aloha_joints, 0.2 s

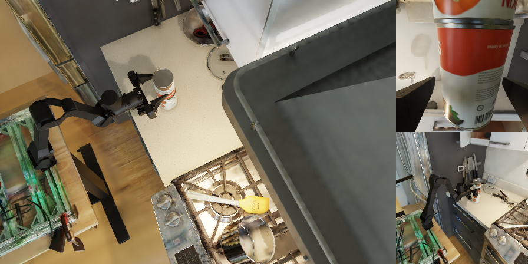R joints -5 115 45 75 3 179, 507 -56 177, 99 -15 8, 15 99 -2, 85. Camera 289 -611 1466, 17 24 -95, 82 -57 0
[-0.093, 1.999, 0.779, 1.300, 0.053, 3.123, 0.99]

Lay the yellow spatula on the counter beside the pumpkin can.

[-0.093, 1.694, 0.685, 0.959, 0.055, 3.090, 1.00]
